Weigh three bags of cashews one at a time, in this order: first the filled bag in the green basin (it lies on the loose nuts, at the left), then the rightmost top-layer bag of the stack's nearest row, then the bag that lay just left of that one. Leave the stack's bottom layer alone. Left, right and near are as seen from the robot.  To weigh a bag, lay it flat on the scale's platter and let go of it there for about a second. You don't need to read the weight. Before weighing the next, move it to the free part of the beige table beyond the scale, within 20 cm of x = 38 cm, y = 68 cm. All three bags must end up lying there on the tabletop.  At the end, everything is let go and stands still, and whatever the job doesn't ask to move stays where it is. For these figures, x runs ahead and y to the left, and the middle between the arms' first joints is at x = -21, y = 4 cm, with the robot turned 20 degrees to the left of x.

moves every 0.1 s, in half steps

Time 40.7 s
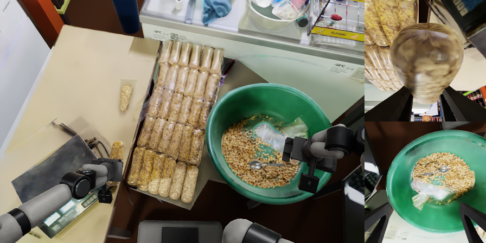C566 R587706311508600498405508530090e589644236 L436749323506587549401501510032e397650242

L433506499
L436508498502494501490
L437510497502494501490
L437512497
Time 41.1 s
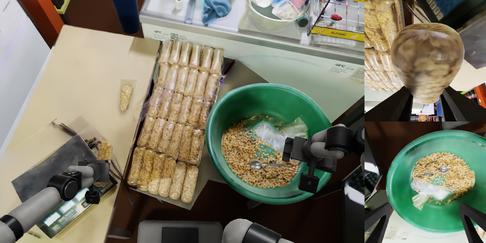C566 R587706311508600498405508530090e589644236 L425751323505586550400501508032e397651238

L434512497500496500490
L436512496
L437512494499494502490
L437514494
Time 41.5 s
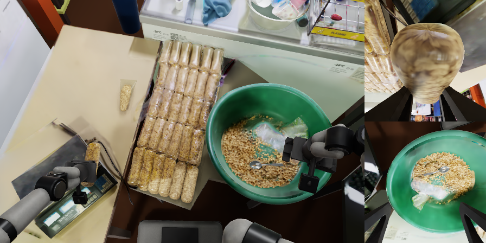C566 R587706311508600498405508530090e589644236 L413753323504587550400501506032e396651237

L436514493
L436514493500496503490e492510491
L436512493
L437514491500494500490
